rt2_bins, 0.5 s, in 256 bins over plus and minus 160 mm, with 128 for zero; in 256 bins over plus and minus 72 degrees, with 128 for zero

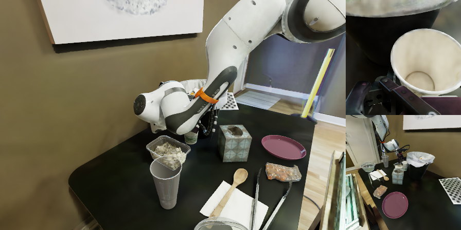R 636 58 125, 0 -79 -61, -100 0 0, 82. Camera 209 603 553, 63 -63 -46, -72 -69 -3

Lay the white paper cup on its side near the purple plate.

0 78 138 180 142 96 96 18
